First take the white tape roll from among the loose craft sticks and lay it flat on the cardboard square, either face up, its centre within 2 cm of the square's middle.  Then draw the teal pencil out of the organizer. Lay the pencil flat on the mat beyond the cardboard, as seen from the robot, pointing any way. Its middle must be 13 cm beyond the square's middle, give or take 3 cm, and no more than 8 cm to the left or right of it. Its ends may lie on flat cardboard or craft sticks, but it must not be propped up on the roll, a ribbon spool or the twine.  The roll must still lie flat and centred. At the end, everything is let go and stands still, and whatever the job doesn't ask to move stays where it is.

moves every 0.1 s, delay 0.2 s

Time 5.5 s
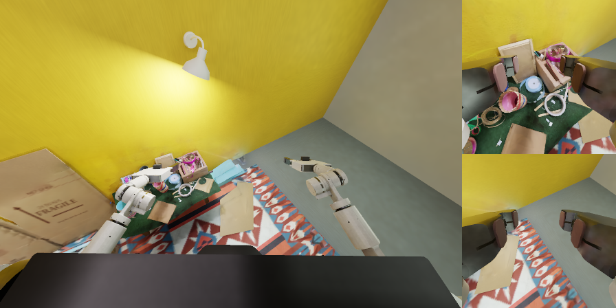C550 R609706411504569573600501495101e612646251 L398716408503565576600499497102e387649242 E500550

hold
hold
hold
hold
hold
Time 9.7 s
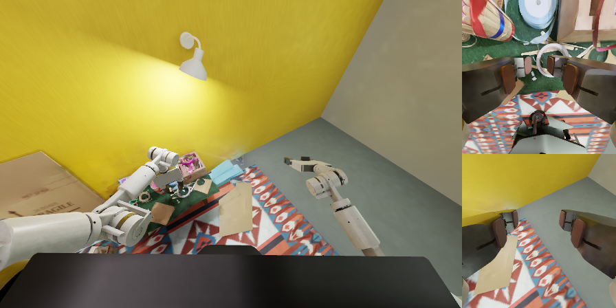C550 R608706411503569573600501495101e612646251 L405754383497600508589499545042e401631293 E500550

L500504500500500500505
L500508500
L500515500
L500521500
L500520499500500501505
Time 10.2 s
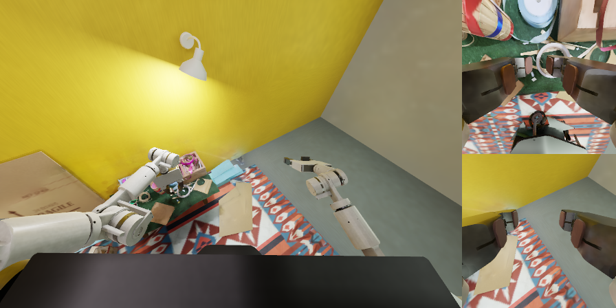C550 R608706411503569573600501495101e612646251 L405758383497600508589499545041e401630294 E500550

L500518499
L501514499e494495507
L500511500e493495507
L498507501
L498504500
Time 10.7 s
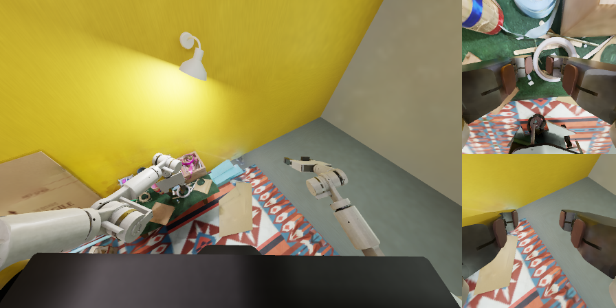C550 R608706411503569573600501495101e612646251 L406767382497600508589499545044e400628297 E500550

L500502500500500500494
L500501500500500500495
hold
L500501500
L500501500500500500490
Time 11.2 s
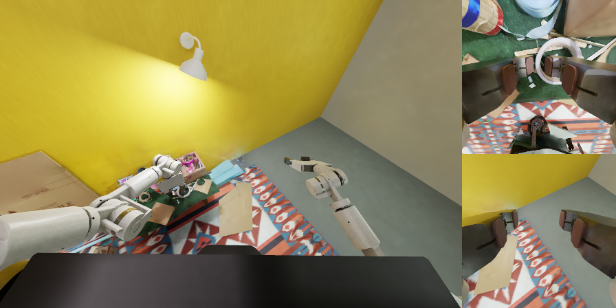C550 R608706411503569573600501495101e612646251 L406769382496600508589500545040e400627298 E500550

L500501500500500500489
L499501500500500500493
hold
L500500500500500500506e494499502
Le494499502
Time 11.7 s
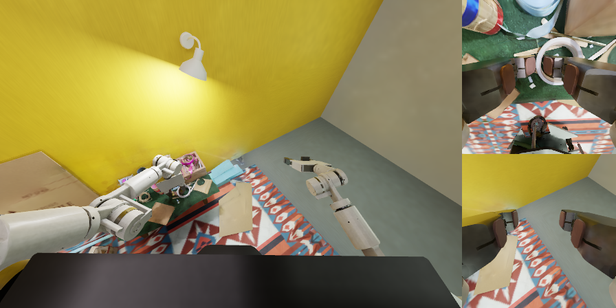C550 R608706411503569573600501495101e612646251 L406769382497600508589499545021e400626298 E500550

L498500501
hold
L500496499
L500491500
L501485500
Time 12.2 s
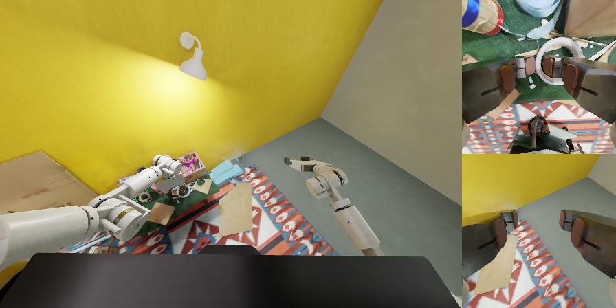C550 R608706411503569573600501495101e612646251 L406768383497600508589499545021e398627298 E500550

L501480500
L501484500
L501489500
L502495500e493500501
Le494499502
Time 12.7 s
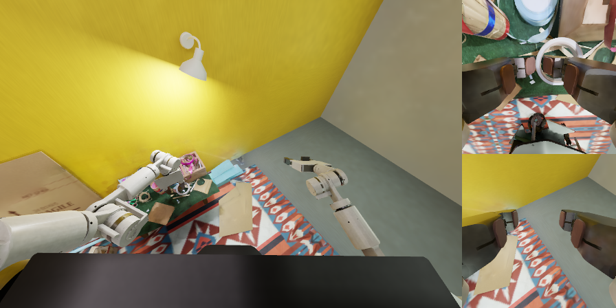C550 R608706411503569573600501495101e612646251 L406760383497600509589499545021e397629295 E500550

hold
hold
hold
L498500496
L495501492
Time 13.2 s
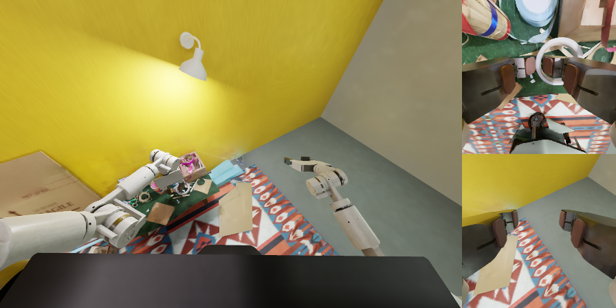C550 R608706411503569573600501495101e612646251 L406759383497600508589499545021e394630293 E500550

L488501484
L483500477
L476501468
L473501462
L469502458
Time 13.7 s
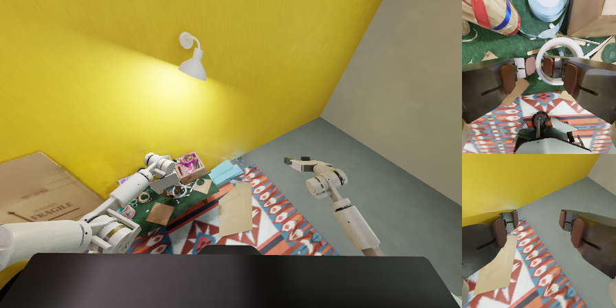C550 R608706411503569573600501495101e612646251 L398759374497600509589499545021e388636283 E500550

L468502456
L469504458
L471506460
L476509466
L480511471
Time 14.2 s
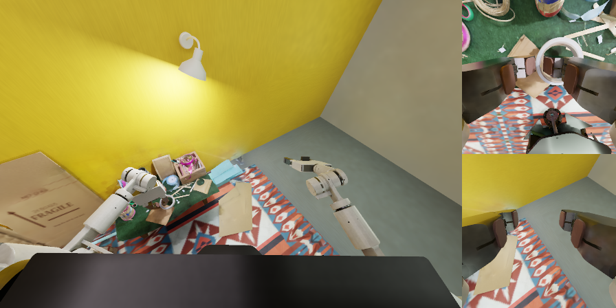C550 R608706411503569573600501495101e612646251 L381760353497600509589499545021e377644263 E500550

L486513478
L490514485
L495511491
L498508495
L501506498
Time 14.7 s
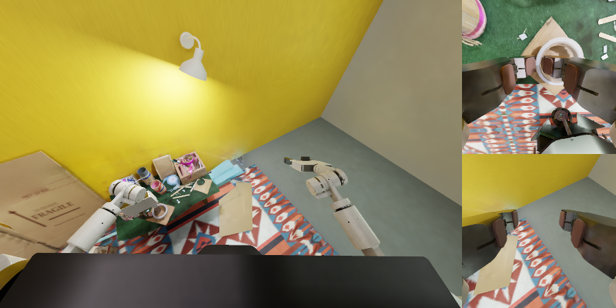C550 R607706411503569573600501495101e612646251 L373766343496600508589499545021e373645252 E500550

L502503499
L502501500
L502501500
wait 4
L501500500500500500525
L500500500500500500525
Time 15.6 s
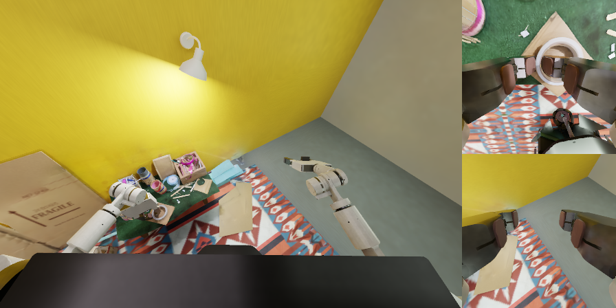C550 R608706411503569573600501495101e612646251 L373768343497600508589499546021e372645252 E500550

L500500500500500500506
hold
L501497500
L500493500
L501487503501500500505
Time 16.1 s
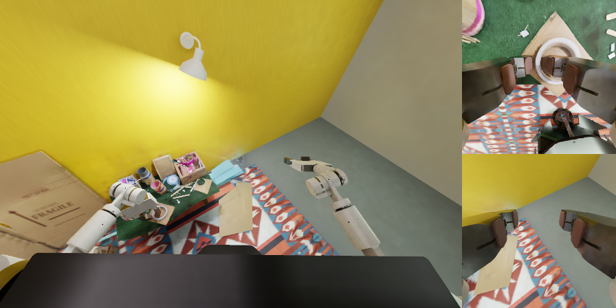C550 R608706411503569573600501495101e612646251 L373767343497600508589499545041e372645252 E500550

L502482504501499499500
L503475509503497499500
L504469515505496500500
L507464521507495499500
L510462525509494498505
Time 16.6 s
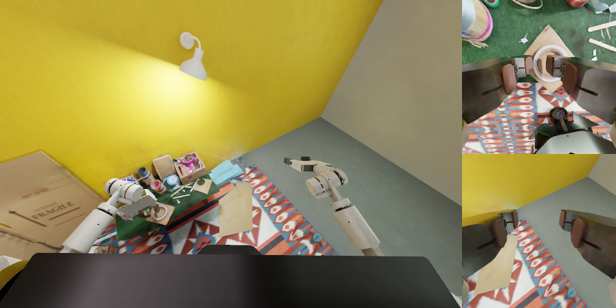C550 R608706411503569573600501495101e612646251 L374756346497599513588497548041e373646250 E500550

L511464531511492498500
L513466537511492498500
L514472539511492498500e526504504
L513475543511492498500e529504505
L515480546511492498505
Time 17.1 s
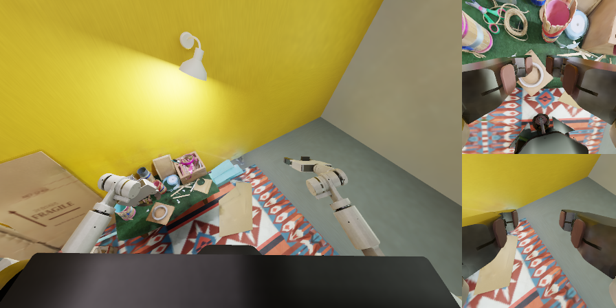C550 R608706411503569573600501495101e612646251 L380738363497595531580484558041e380647249 E500550

L513483549511492498500
L512485549510492498500
L513487550510492499500
L513491549509493499506
L512494547508494498500
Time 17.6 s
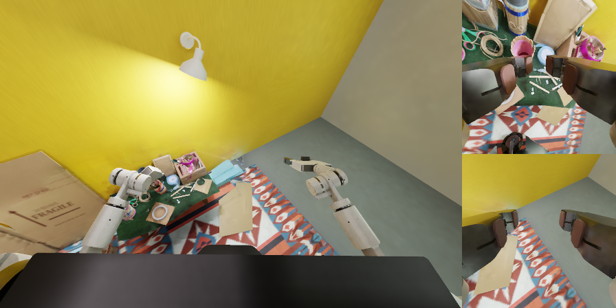C550 R608706411503569573600501495101e612646251 L386728390493587549568468566045e392648255 E500550

L510497547508495499500
L509501546507495499500
L508505540505496499496
L506506536504497499500e497492524
L505506529503497499505e493493520
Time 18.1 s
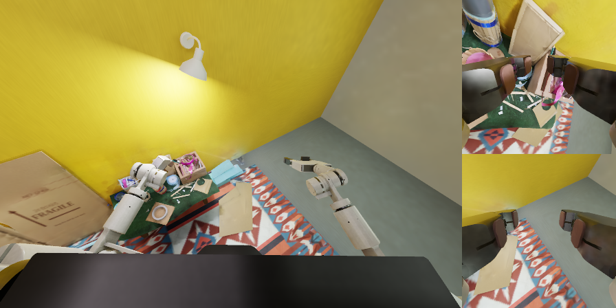C550 R608706411503569573600501495101e612646251 L392727415490580560561457567038e399645265 E500550

L502505523503498501500
L502504515
L501503509
L500501505
Le494500501
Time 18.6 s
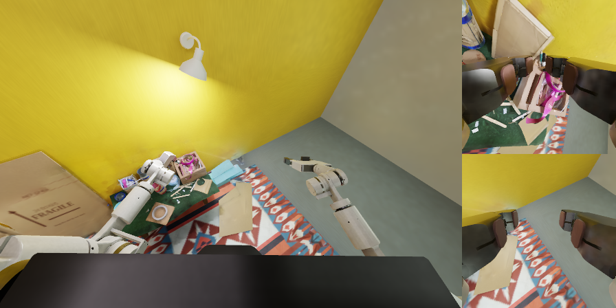C550 R608706411503569573600501495101e612646251 L394730425489577563559454567037e399642273 E500550

Le494501499
hold
hold
hold
hold
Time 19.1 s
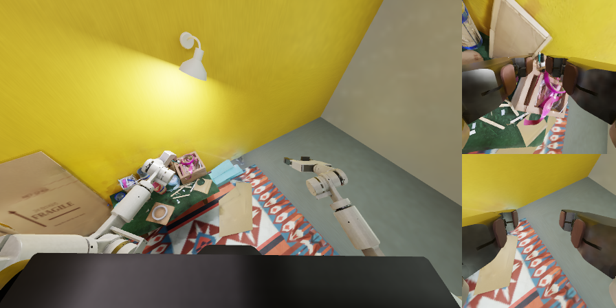C550 R608706411503569573600501495101e612646251 L394730426489577563559454567036e398642275 E500550

L500499500500500500505
L500500499500500500505
hold
L500502502
L499503504
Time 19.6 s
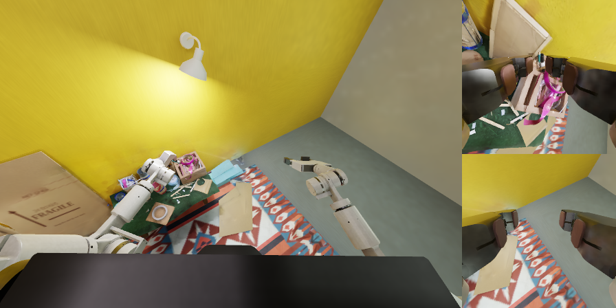C550 R608706411503569573600501495101e612646251 L394730426489577563558454567035e398641275 E500550

L498507507500500499505
L497509511
L496510512
L497510512
L497510510500499500506e493494512
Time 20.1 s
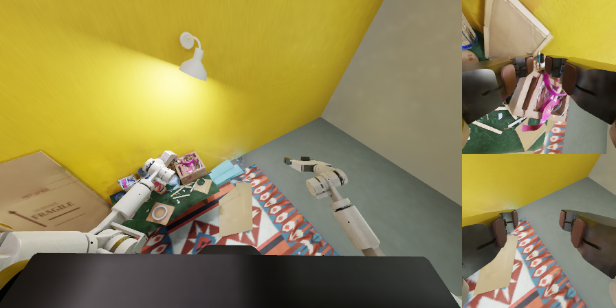C550 R608706411503569573600501495101e612646251 L394734430490577563558453567033e397639279 E500550

L497509508500499500505e492494511
L497507507
L498506506
L499504503500500501506
L499502502500500500505
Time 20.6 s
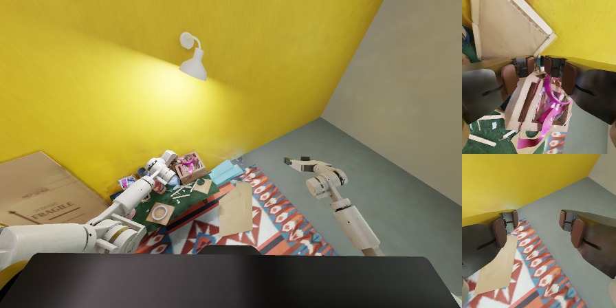C550 R608706411503569573600501495101e612646251 L392739435489577563557453567037e395636285 E500550

hold
hold
L500500500500500501505
L500500500500500501506
hold
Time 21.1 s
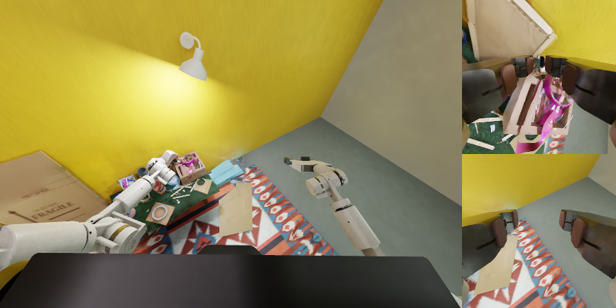C550 R608706411503569573600501495101e612646251 L392739435488577563558454567040e395636286 E500550

hold
L501500500500500500505
L501500500500500500505
hold
hold
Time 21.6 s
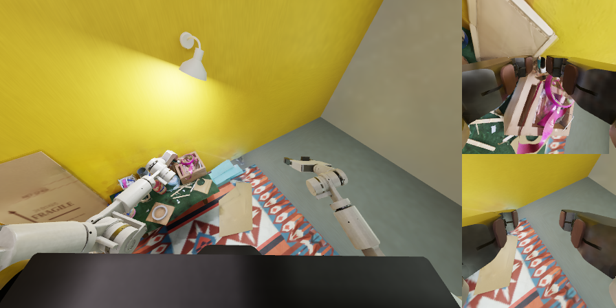C550 R608706411503569573600501495101e612646251 L392739435488577563558454567038e396636286 E500550

L500500500500500500496
hold
hold
L500500500500500500494
L500500500500500500490
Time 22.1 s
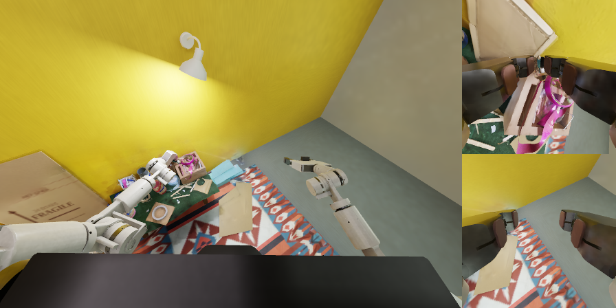C550 R608706411503569573600501495101e612646251 L392739435488577563558454567031e396636286 E500550

L500500500500500500495
hold
Le494500499
Le493500499
hold
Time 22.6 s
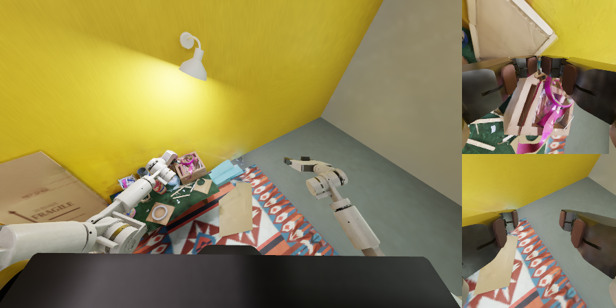C550 R608706411503569573600501495101e612646251 L393739435489577563557453567018e395636286 E500550

L499498500
L499496499
L497492497
L495489496
L493482493
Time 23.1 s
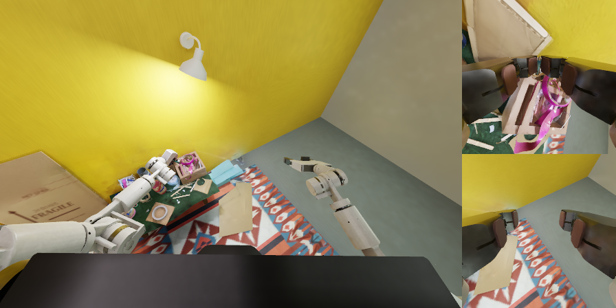C550 R608706411503569573600501495101e612646251 L392737436489577563558453567018e393636285 E500550

L492477491
L491472490
L490467489
L489466488
L489465488
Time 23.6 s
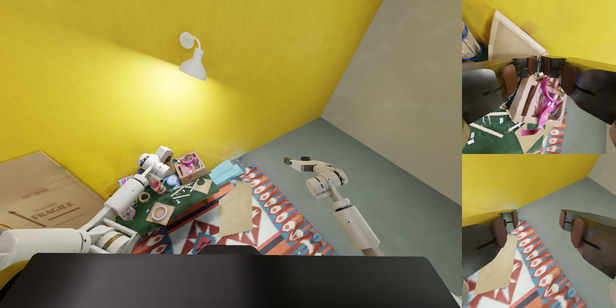C550 R608706411503569573600501495101e612646251 L386723431488577563558454567018e389639279 E500550

L492472489
L494477491
L497484494
L499490496
L502496498
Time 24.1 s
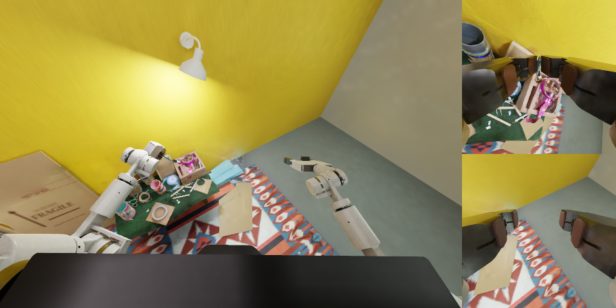C550 R607706411503569573600501495101e612646251 L381709426488576563558453567018e384641275 E500550

L503500499
L504501499
L504501499
L503501500
L503501500
L502501500
hold
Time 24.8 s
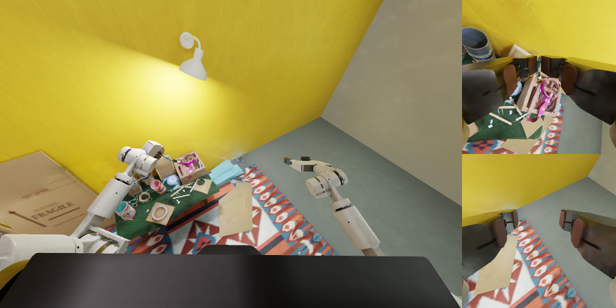C550 R608706411503569573600501495101e612646251 L380708425488577563558453567018e384641275 E500550

hold
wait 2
L499500497501498498500
L498500495501497497500
L497502489501493494500
L496502485502489490500
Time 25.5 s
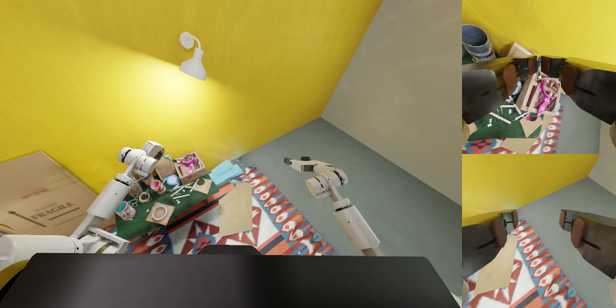C550 R608706411503569573600501495101e612646251 L380708424489577563555452568018e385642272 E500550

L495503479503485487500
L493503475503482485500
L492505471503480482500
L491505469504478480500
L492504468505477480500
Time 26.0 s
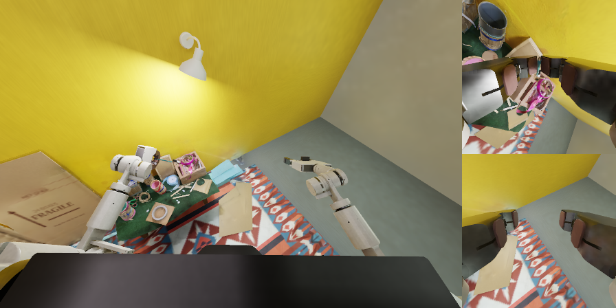C550 R608706411503569573600501495101e612646251 L376709413490576564518438576018e393645262 E500550

L491505466504477480500
L491505466504477480500
L490505467504477480500e515502472
L492507468504477479500e509502471
L490510466504478480500
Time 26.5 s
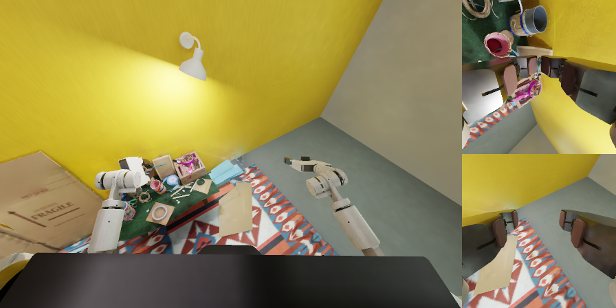C550 R608706411503569573600501495101e612646251 L371711395491575565459437566018e408647247 E500550

L490513466504477480500
L491516466504477480500e525489476
L492519466504477480500
L492522464503477480500
L492524466503476480500
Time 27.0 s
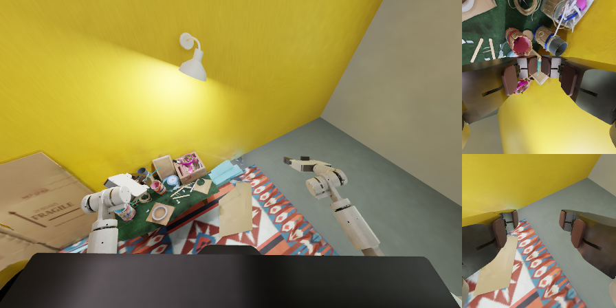C550 R607705412503568573600501496101e612646251 L364720377490574567416458534018e417646234 E500550

L493524468504478481500e498497470
L493528471503481483500e496498473
L495530474502484486500
L498532481502487489500
L500533488502490491500
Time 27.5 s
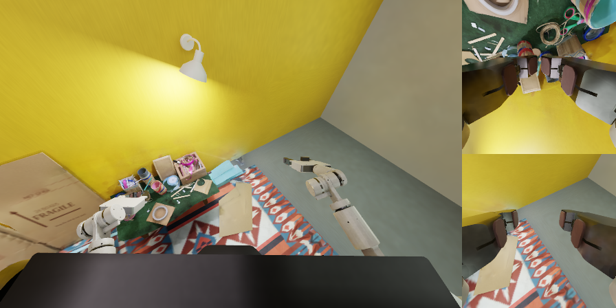C550 R607709412502568573600501496101e613649251 L361736362489573568401490494018e426646225 E500550

L504535495501494495500
L505535499500497498500
L507534502
L507531504
L506527503
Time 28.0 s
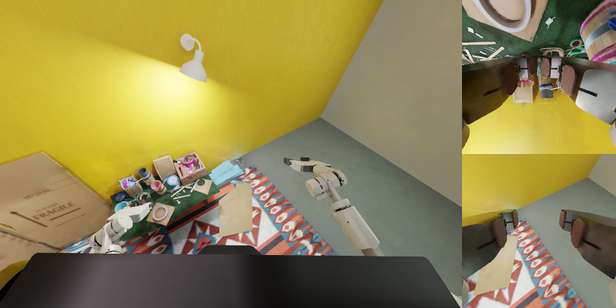C550 R607710412502568573600501496101e613649251 L364755359488573568401500483018e426646225 E500550

L506524502
L504518502
L503515501
L502509501e501500507
L502506500e502499506
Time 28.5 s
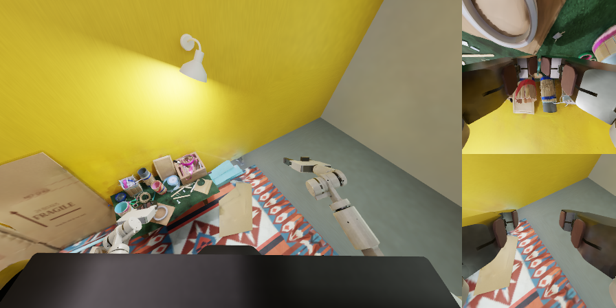C550 R607710412502568573600501496101e613649251 L366767360488573568401500483018e424647228 E500550

L500504500
L500502500
hold
hold
hold
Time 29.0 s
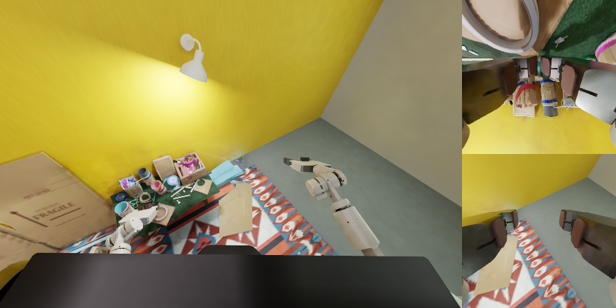C550 R607710412502568573600501496101e613649251 L366769360488573568401500483018e424647230 E500550

hold
L500500500500500500514
L500500500500500500514
hold
L500499500500500500506
L500497500
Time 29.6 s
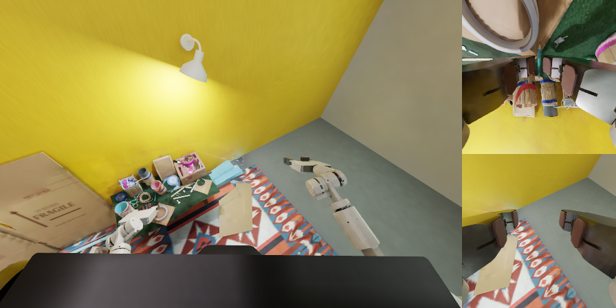C550 R607710412502568573600501496101e613649251 L366769360488573568401500483033e424647230 E500550

L500495500
L500490500500500500509
L501487500500500500511
L500481500500500500518
L500477500500500500521
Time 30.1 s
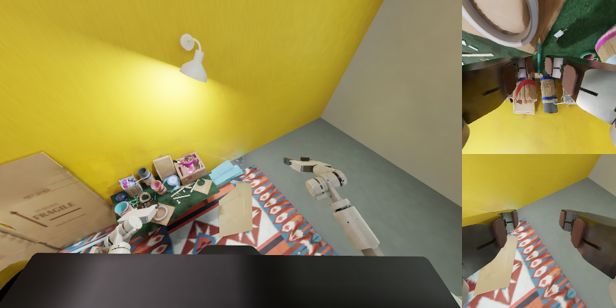C550 R607710412502568573600501496101e613649251 L366765361488572568401500483033e425646229 E500550

L500476500500500500526
L500476500500500500524
L500480500500500500526
L501484500500500500519
L501489500500500500513
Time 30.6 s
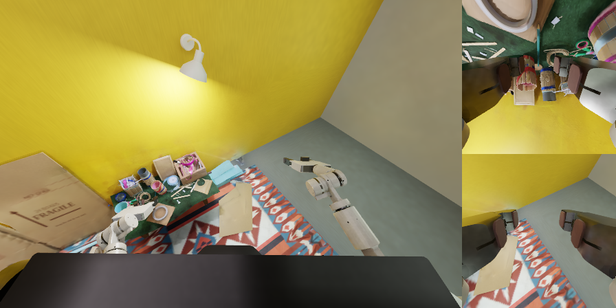C550 R607710412502568573600501496101e613649251 L366753361488573568401500483088e427645226 E500550

L500493500500500500507
L500497499
hold
hold
hold
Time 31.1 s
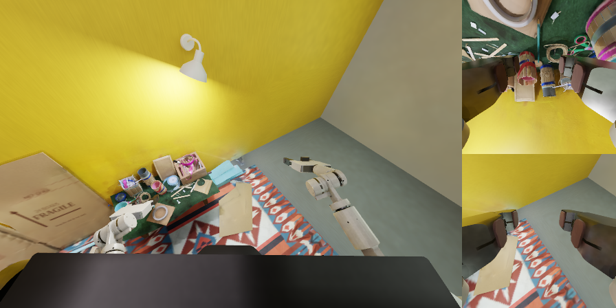C550 R607710412502568573600501496101e613649251 L366750361488573568401499483101e427645224 E500550

hold
hold
hold
hold
hold
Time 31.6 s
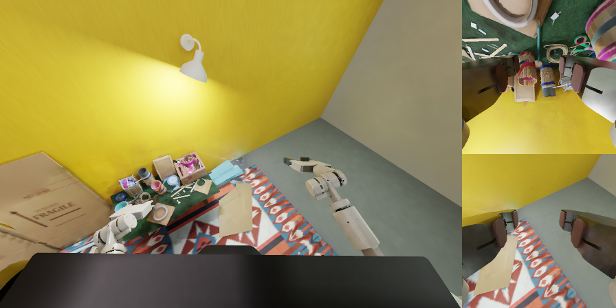C550 R607710412502568573600501496101e613649251 L366750361488573568401499483101e427645224 E500550

hold
hold
hold
hold
hold
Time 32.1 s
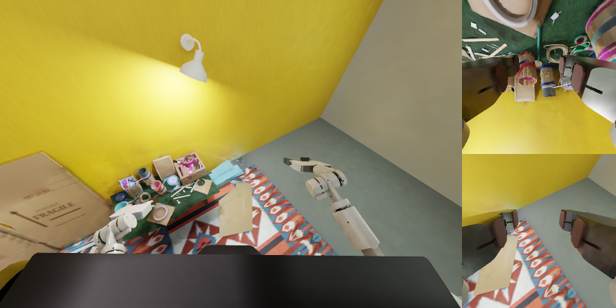C550 R607710412502568573600501496101e613649251 L366750361488573568401499483101e427645224 E500550

hold
hold
hold
